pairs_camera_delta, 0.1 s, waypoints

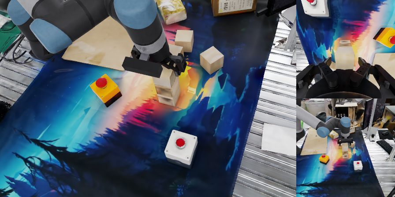R 43 -84 755, 24 34 91, -91 -24 33, 85. Camera 770, -18 -51 -84

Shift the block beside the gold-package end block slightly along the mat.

position x=-1 y=-4 z=-7 rotation rx=-0.2 ry=+0.1 rz=+0.0 grip=+1
